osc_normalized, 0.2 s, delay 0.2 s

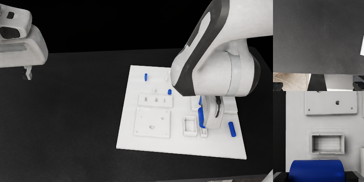R 372 -239 100, -7 4 -100, 98 -18 -8, 57. L 334 247 316, 1 0 -100, 2 -100 0, 78. Camera -121 3 710, 70 -6 -71, -8 -100 0

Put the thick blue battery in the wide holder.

[0.015, 0.044, -0.044, 0.003, 0.013, -0.004, 0.58, 0.000, 0.000, 0.000, 0.000, 0.000, 0.000, -1.00]
